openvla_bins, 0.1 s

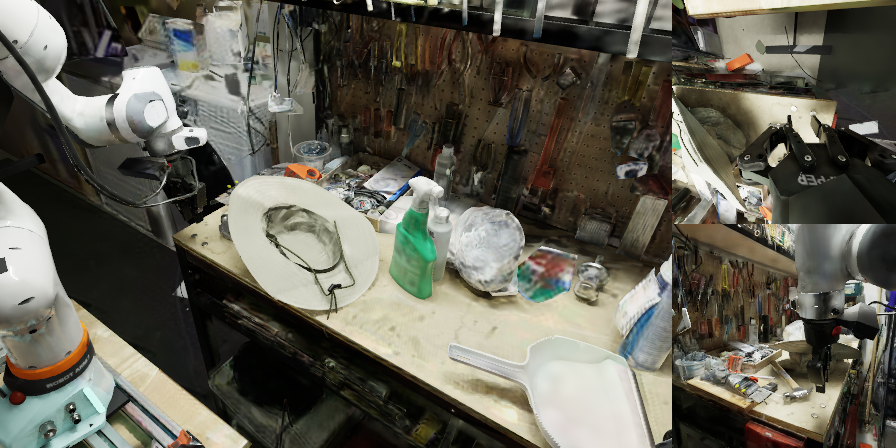R -340 -17 1097, 17 87 46, -81 -14 57, 39. Camera 693, 0 -82 -58

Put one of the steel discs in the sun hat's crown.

127 129 132 131 127 132 113
